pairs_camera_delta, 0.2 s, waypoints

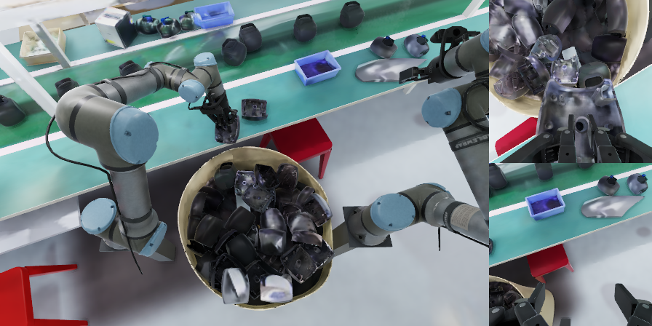R 539 -261 874, -1 -4 100, 100 -1 0, 88. L -78 -152 1187, 19 70 69, -95 -4 31, 19. Camera 1098, 0 -43 -90

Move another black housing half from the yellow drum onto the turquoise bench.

L: position x=-12 y=-67 z=+39 rotation rx=-18.4 ry=-20.8 rz=-8.7 grip=-19
